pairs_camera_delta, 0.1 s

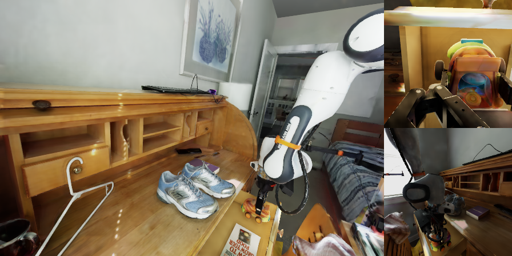R 308 365 702, -8 97 24, -57 16 -81, 64. Camera 592, 10 -96 -25

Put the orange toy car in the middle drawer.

position x=-6 y=+22 z=+7 rotation rx=+0.5 ry=-0.1 rz=+1.0 grip=-40
